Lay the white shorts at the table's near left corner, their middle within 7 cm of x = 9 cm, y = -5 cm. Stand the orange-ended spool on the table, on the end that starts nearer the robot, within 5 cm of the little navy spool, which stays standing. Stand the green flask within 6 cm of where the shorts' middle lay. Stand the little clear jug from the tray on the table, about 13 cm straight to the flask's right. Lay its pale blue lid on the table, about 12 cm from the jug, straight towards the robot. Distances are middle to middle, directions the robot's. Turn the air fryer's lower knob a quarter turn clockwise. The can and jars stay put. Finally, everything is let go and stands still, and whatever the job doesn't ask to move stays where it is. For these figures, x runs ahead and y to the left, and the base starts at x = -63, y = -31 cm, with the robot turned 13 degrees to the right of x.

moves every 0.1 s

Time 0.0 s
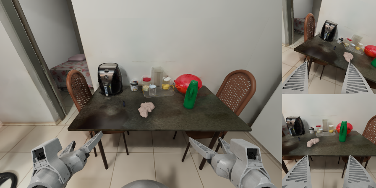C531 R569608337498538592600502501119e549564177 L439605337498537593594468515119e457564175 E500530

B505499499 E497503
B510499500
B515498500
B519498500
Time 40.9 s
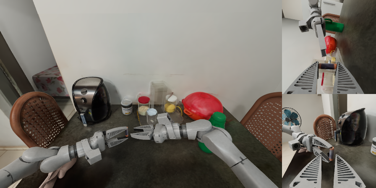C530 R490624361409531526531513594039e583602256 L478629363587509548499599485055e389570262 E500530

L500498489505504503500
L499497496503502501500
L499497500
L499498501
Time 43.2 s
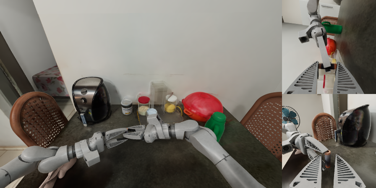C530 R479628365409531526531512594039e576603261 L478629361588508546497599488055e388569262 E500530

hold
R500500500500500500492
R500500500500500500492
R501500500500500500484
R501500500500500500484
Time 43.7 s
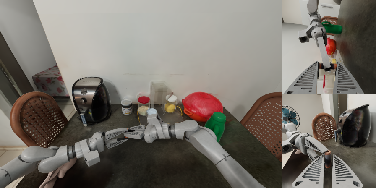C530 R479628365409531526531512594021e576603261 L478628361588508546497599488055e388569262 E500530

R500500500500500500485
R501500502500500500489
R501500502500500500493
R501500502500500500493
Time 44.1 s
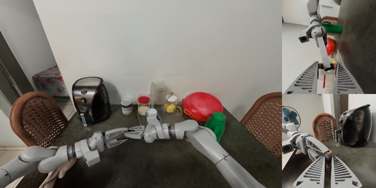C530 R478628365408531525530512594017e576603261 L478628361588508546497599488055e388569262 E500530

R501500502500501500493
R501500502
R502501502
R502501501
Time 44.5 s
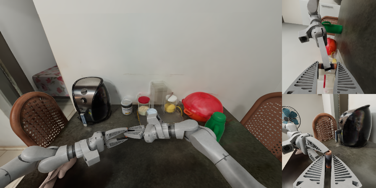C530 R478627365408531526530512594017e576603261 L478628361588508547497599489055e388569262 E500530

R501501501
R501502501
R502502501
R502502501
R501502501 L500502499500500500540
R502502501 L500502499500500500540
L500502500500500500536
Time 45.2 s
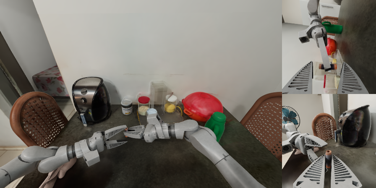C530 R478627365409531526531512594017e576603261 L478628361588508547497599489094e388569262 E500530

L500501500499500500515
L500501500499500500507
hold
hold
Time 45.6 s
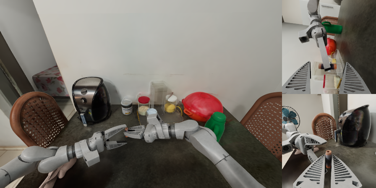C530 R479628365409531526531512594017e576603260 L478628361588508546497599488104e388569261 E500530

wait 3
L494499497499500500500
L488498494497499499500
R494504500501502500490 L472497486493499497500
R489509499502504499490 L460496478490499495500
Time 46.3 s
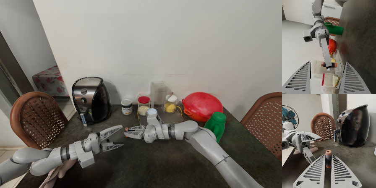C530 R478629366410531529534511594017e575603258 L471627357588508546501598481104e386566260 E500530

R474521496504508498490 L450494472487499494500
R462530493506512498490 L447493468485499493500
R455535491506514498490 L461494473484495493500
R455537492506515498490 L477496480482490493500
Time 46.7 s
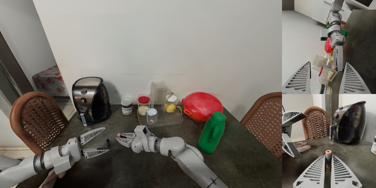C530 R465641365418532547550500587017e566605247 L455622348586507550514592463104e382556257 E500530

R465535497503508500490 L490504479480489494500
R475532501 L494508479479489494500
R487522507 L497508479479490494500
R490510506 L498508478478490494500
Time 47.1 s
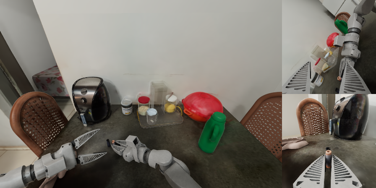C530 R457654365420532551554500584017e558605245 L452619344578512562531577445104e379542252 E500530

R494502504 L499507477478489494500
R496499502 L501512471475488492500e495482452
R497497502 L500515466470485490500e494486431
R497497501 L495514463469484490500e496484423
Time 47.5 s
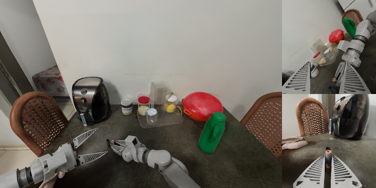C530 R456654366420531551554500584017e557605246 L452617340570521568547558434104e378534240 E500530

R499498501 L493514463471485491500e501482431
L495509472476486492500
L496503480479486492500
L497502480479487492500e510483455
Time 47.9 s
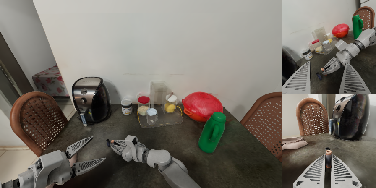C530 R456654366420531551554500584017e557605247 L451618331560536571566528430104e379526220 E500530

L498503480480488493500e513486455
L495498486482488493500
L496498488485490494500
L499502487487492496500e512494473
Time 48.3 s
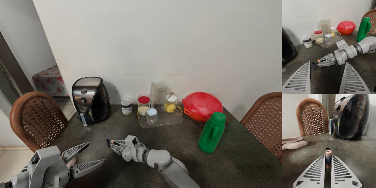C530 R456654366420531551554500584017e557605247 L450617325554547570577506437104e382521208 E500530

L499502491491495498500e513505473
L497498498495496499500
L498498500
Le503504495
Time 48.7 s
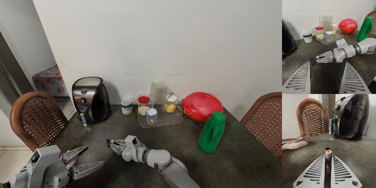C530 R456654366420531551554500584017e557605247 L450617324551551569580500440104e385522201 E500530

Le502504496
hold
hold
hold
R500502500
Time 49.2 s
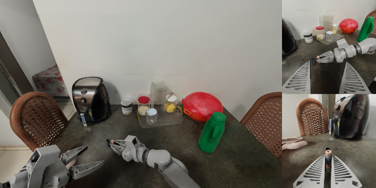C530 R456654366420531551554500584017e557605247 L450617324551551569580500441104e386522200 E500530

R500504500
R500507500
R500507500
R500506500
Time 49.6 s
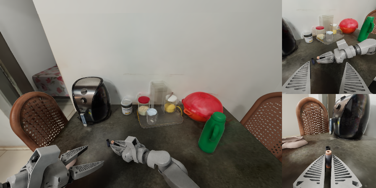C530 R456655366420531551554500584017e557605247 L450617324551551569580500441104e386522200 E500530

R500506500
R500506500
R500506500
R500505500
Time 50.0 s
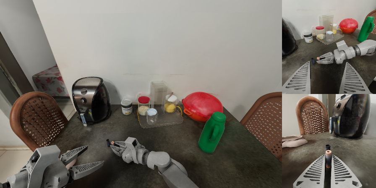C530 R456657366420531551554500584017e556605248 L450617324551551569580500440104e386522200 E500530

R500505500
R501504500
R500500500
hold
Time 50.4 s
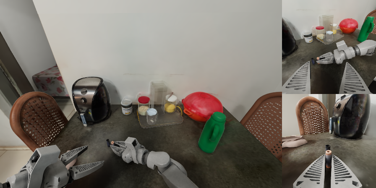C530 R456657366420530551554499584017e556605248 L450617324551551569580500440104e386522200 E500530

hold
R501503499
R501503499
R501503499
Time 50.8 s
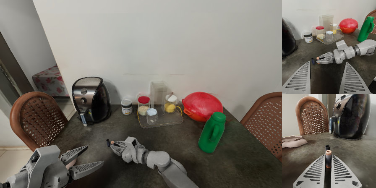C530 R456657366420531551554499584017e556605248 L450617324551551569580500440104e386522200 E500530

R500502500
R500501500500500500540
R500501500500500500540
R500501500500500500540
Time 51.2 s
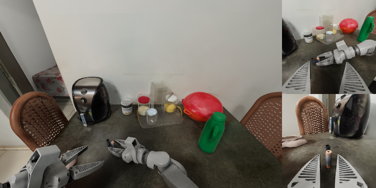C530 R456657366420531551554500584055e556605248 L450617324551551569580500440104e386522200 E500530

R500500500501500501540
R500499500501500501540
R500499500500500500529
R500499501500500500513
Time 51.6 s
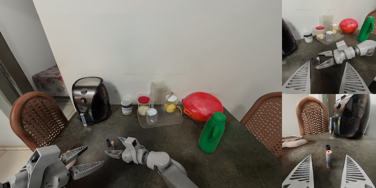C530 R455657366420530551553499585102e556605248 L450617324551551569580500440104e386522200 E500530

hold
hold
hold
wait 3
R506499496
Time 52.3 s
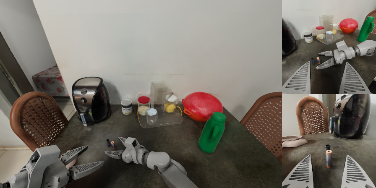C530 R456657366420530551553499585105e557605247 L450617324551551569580500440104e386522200 E500530

R512497493
R519487488
R523479485
R531467487498502500500
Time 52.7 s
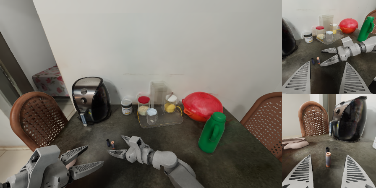C530 R463649363420530552554498584105e562605241 L450617324551551569580500440104e386522200 E500530

R538461489498504500500
R544459492499506500500
R547463493498507500500
R548464494497508499500
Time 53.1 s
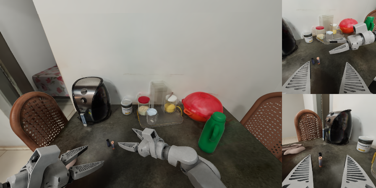C530 R482632362425530559561499579105e570604231 L450617324551551569580500440104e386522200 E500530

R547464494498508499500
R547463495498508500500
R547464496498508500500
R547464496498508500500
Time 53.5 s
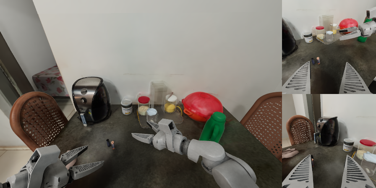C530 R502616362433532567571499571105e574602224 L450617324551551569580500440104e386522200 E500530

R547464495498508500500
R549466496498508500500
R549468496498508500500
R551471497498509500500
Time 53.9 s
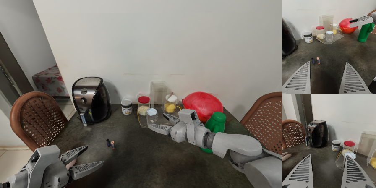C530 R523601362442533575579499561105e576601221 L450617324551551569580500440104e386522200 E500530

R552473497498509500500
R554477498498509501500
R555480498498509501500
R557485499498510500500
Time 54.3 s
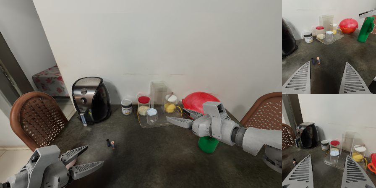C530 R547592362454535581587500550105e577601222 L450617324551551569580500440104e386522200 E500530

R558486500499510500500
R558491500499510500500
R559495500499510500500
R560500501499510501500
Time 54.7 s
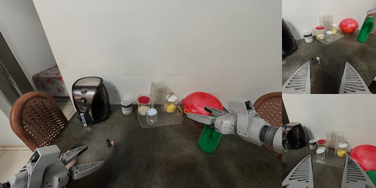C530 R572589361467536587593499536105e579601224 L450617324551551569580500440104e386522200 E500530

R561502501499511501500
R559501501499510500500e512497501
R556500501499509500500e515496502
R547501502499508500500
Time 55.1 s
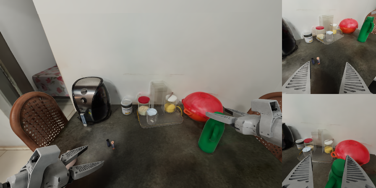C530 R596590361479538590597500522105e583600225 L450617324551551569580500440104e386522200 E500530

R538501502500507500500
R525500501500504500500
R517499501500503500500
R508498501
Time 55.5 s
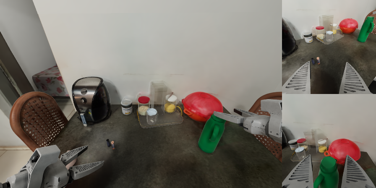C530 R605590362484538591599499517105e584600226 L450617324551551569580500440104e386522200 E500530

R503499500e504498499
hold
hold
hold
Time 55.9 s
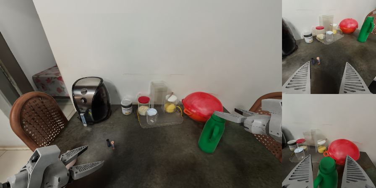C530 R606590362485537592599499516105e585600226 L450617324551551569580500440104e386522200 E500530

hold
hold
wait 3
R499514504
R498526507
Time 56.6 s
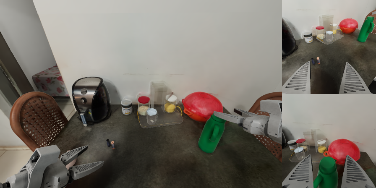C530 R605592363485537592599499517105e584600225 L450617324551551569580500440104e386522200 E500530

R499527506
R500522505
R499520505
R499518504
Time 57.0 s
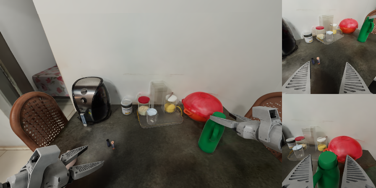C530 R605601365485537592599500517105e581600222 L450617324551551569580500440104e386522200 E500530

R500515504
R500512504
R499510503
R499509503
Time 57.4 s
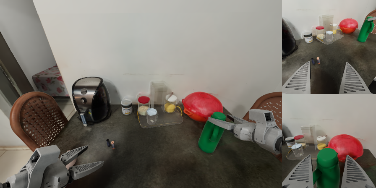C530 R605604367485537592599500516105e579600222 L450617324551551569580500440104e386522200 E500530

R499508503
R499507502
R499507502
R500507503
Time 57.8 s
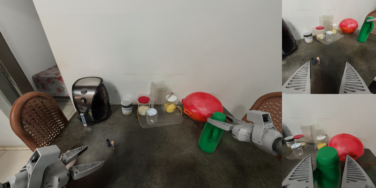C530 R605607367485537592599500516105e579600221 L450617324551551569580500440104e386522200 E500530

R500505502
R499503501
hold
hold
hold
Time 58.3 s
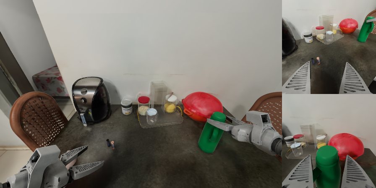C530 R605608368485537592599500516105e579600221 L450617324551551569580500440104e386522200 E500530

R500501501500500500460
R500500500500500500460
R500500500500500500460
R500500500500500500460
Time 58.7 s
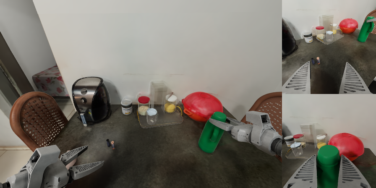C530 R605608368485537592599500516074e578600221 L450617324551551569580500440104e386522200 E500530

R500500500500500500460
R500500501500500500460
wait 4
R500493500
R500486500
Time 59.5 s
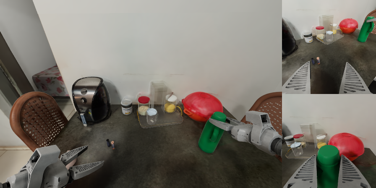C530 R605608367485538591599500516074e579600222 L450617324551551569580500440104e386522200 E500530

R494476500
R486467501
R467473500502498500490
R453483498501497500490
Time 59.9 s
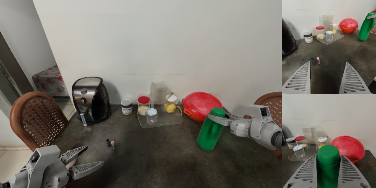C530 R597599367485538591599500517074e578601224 L450617324551551569580500440104e386522200 E500530

R442491496501496501490
R444495495
R444497494500498500490
R444497494500497500490
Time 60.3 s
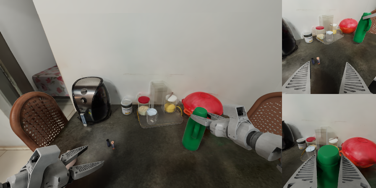C530 R573598366481538590598500521074e570601220 L450617324551551569580500440104e386522200 E500530

R446497495
R446497494501498500490
R446496494e494497489
R446496495501498500490e497498494
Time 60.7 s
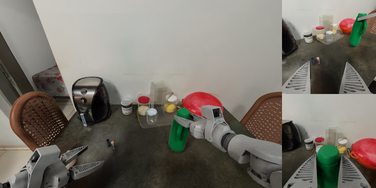C530 R551599364479538590597500523074e565600216 L450617324551551569580500440104e386522200 E500530

R444496495500497500490
R445495495500497499490
R448492498502498499490
R447491498502498500490
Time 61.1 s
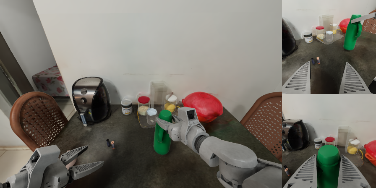C530 R528599361475539589596500527074e562600216 L450617324551551569580500440104e386522200 E500530

R447493499502498500490
R447493500
R454494500501499500490
R461495501501498501490
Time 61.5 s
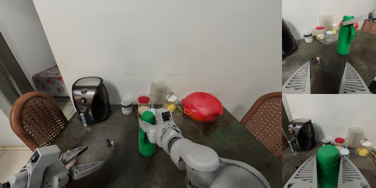C530 R507599360473539588595499530073e557601219 L450617324551551569580500440104e386522200 E500530

R473500503
R480506502
R490512502
R496518501
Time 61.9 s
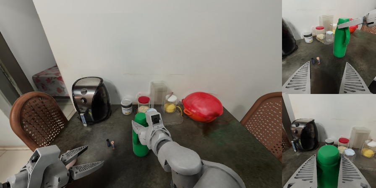C530 R500603360472538588595500530073e556601219 L450617324551551569580500440104e386522200 E500530

R500517500
R502511500
R502505501
R501504501
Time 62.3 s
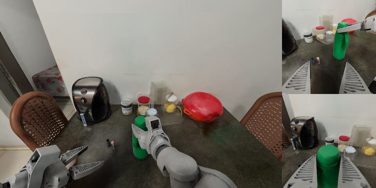C530 R500608360472538588595499530073e558600216 L450617324551551569580500440104e386522200 E500530

R501502501
hold
hold
hold
hold
